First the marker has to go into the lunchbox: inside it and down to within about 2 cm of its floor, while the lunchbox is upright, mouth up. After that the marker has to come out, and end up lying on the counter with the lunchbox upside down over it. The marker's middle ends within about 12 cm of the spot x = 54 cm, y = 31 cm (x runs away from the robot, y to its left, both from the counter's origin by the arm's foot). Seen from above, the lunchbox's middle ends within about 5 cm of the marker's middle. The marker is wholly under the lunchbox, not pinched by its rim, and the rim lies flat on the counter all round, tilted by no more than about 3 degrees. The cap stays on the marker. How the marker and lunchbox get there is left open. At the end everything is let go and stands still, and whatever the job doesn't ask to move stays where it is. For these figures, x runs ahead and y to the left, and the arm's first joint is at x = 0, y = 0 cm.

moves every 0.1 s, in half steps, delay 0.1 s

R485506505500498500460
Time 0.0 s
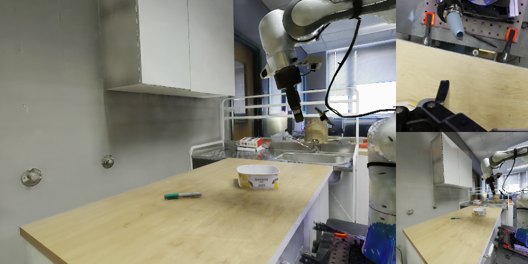C504 R579512433524597493458504409089e667452384

R470510510500494503460
R436522521500488506461
R407532530499484507470
R375544539499478507479
R353550544498474509489
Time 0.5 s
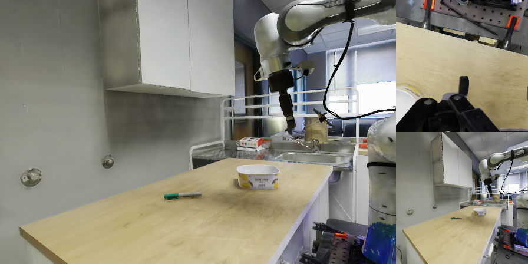C504 R572515436521598495462503407053e663450386

R339552547498472509500
R333552551496470507500
R332552552496470507500
R331552554498470509500
R329552555499470507500
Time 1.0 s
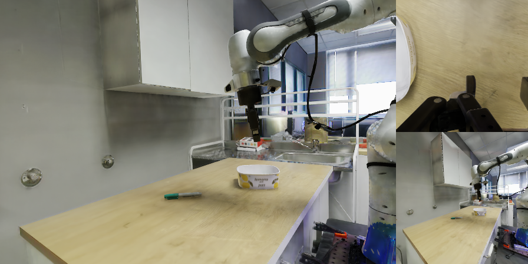C504 R544525445514599497478501402046e643442398

R329552555501470508500
R331552556501468508500
R331552559501468508500
R332550560502468507500
R335550560503470508500
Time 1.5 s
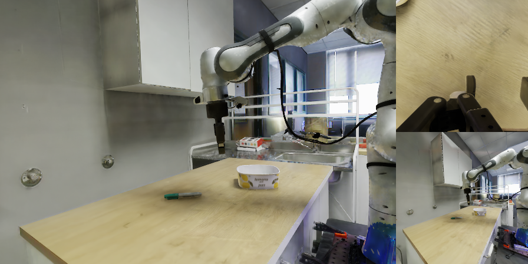C504 R513537455506600498497498400046e617442412

R346546557503472508500
R359544552503474508500
R381536545503478505500
R398528538503482505500
R421518529503486503500
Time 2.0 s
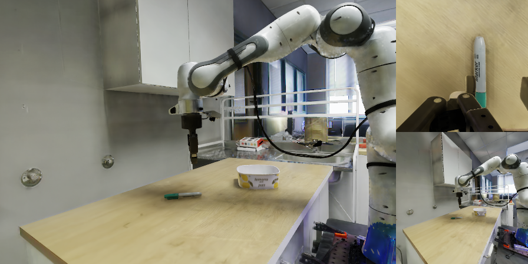C504 R490546462501600498511498401046e599448421

R439510524503488503500
R460504518504490501500
R475498513504492501500
R486496509504494501500
R492494506
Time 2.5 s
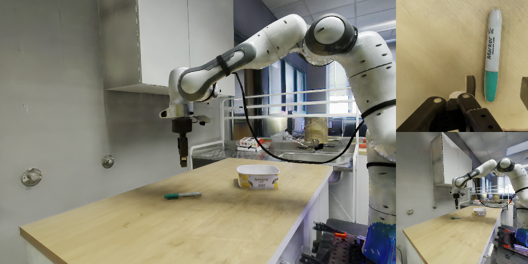C504 R483548464500600498514498401046e592452425

R495496506
R495496506
R496498505
R496500505
hold
